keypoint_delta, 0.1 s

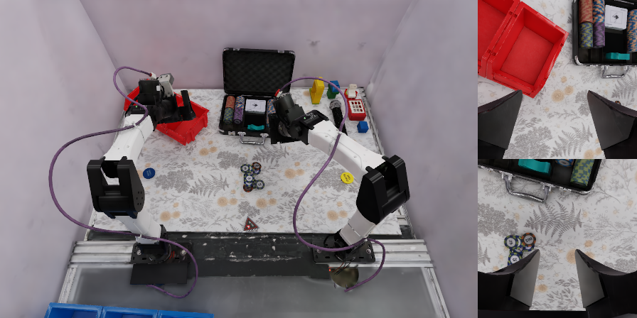R 133 770 547, -11 79 61, 99 2 15, 48. L -224 746 636, 28 64 72, 95 -29 -11, 91. Camera 935, -2 86 51, 100 2 0

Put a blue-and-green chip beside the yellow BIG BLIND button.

R459526489497533424480532452
